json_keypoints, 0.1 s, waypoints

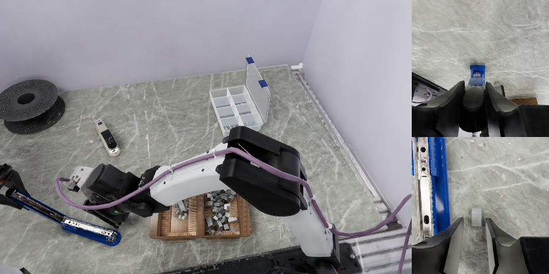R 208 179 24, 32 65 -69, 90 -45 0, 27. L 247 373 93, -8 -16 -98, 90 -43 0, 27. Camera -137 -12 711, 62 -11 -77, -18 -98 0
{"right": {"points": [168.9, 101.5, 107.2, 186.5, 189.5, 24.1, 228.8, 168.4, 24.3]}, "left": {"points": [256.3, 393.0, 211.5, 268.0, 363.3, 93.5, 226.1, 383.6, 93.4]}}

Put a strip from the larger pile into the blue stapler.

{"right": {"points": [169.2, 102.5, 106.3, 186.8, 191.2, 24.0, 228.7, 170.6, 24.1]}, "left": {"points": [257.0, 392.5, 211.4, 265.3, 364.4, 93.3, 228.7, 382.1, 93.5]}}
